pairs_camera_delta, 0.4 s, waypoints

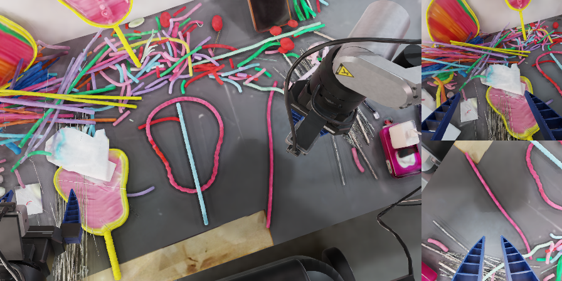R 175 -21 927, -17 40 90, -82 -56 9, 24. L -296 101 846, -1 -71 71, 100 -2 0, 102. Camera 1002, 0 -16 -99

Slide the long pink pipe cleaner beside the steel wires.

R: position x=-37 y=+26 z=+28 rotation rx=+9.5 ry=-1.5 rz=-30.7 grip=+1
